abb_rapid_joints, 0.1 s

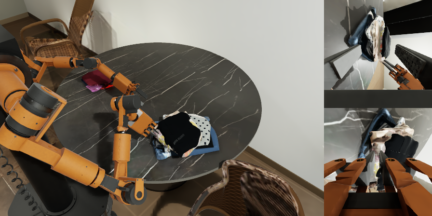R joints 126 -59 -119 -113 28 101 -51, 457 -328 132, 52 -4 -85, 85 -5 53, 9. L joints -114 -97 144 -75 -46 36 -50, 547 -153 161, 26 -87 -42, 3 -43 90, 72. Camera -84 -955 1053, 50 54 -68, 73 -68 0
T_ROB_R: MoveAbsJ [126.1,-58.7,-118.9,-113.4,28.1,101.4,-50.9], vmax, fine, tool0;
T_ROB_R: g_MoveTo 8.8;
T_ROB_L: MoveAbsJ [-114.0,-97.2,143.5,-75.3,-46.2,35.7,-50.1], vmax, fine, tool0;
T_ROB_L: g_MoveTo 71.8;

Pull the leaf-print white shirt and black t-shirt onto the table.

T_ROB_R: MoveAbsJ [126.2,-59.9,-119.8,-113.8,27.0,101.3,-50.6], vmax, fine, tool0;
T_ROB_R: g_MoveTo 0.0;
